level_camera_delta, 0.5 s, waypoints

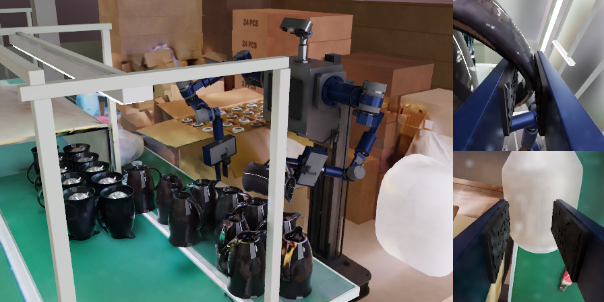R -20 807 1889, 6 99 15, -73 15 -67, 31. L 210 649 1668, -92 -29 -26, 32 -95 -6, 11. Camera 946, 0 34 94, 100 0 0

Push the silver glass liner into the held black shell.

R418539570491494513495 L433577530516510479489
